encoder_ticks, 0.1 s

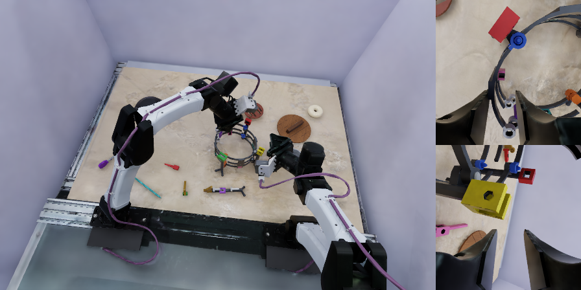R joints 4 55 18 11 -38 -102, 303 -204 148, 65 66 -36, 32 19 93, 33. L joints -41 125 111 -48 18 31, 374 -46 113, 14 -52 -84, -97 -25 -1, 33. Camera -118 -37 864, 47 3 -88, 10 -99 2
2094,2675,2253,2169,1610,892,33,1584,3471,3308,1505,2251,2406,33

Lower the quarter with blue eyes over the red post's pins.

2094,2675,2253,2169,1610,892,34,1592,3446,3391,1414,2244,2356,33
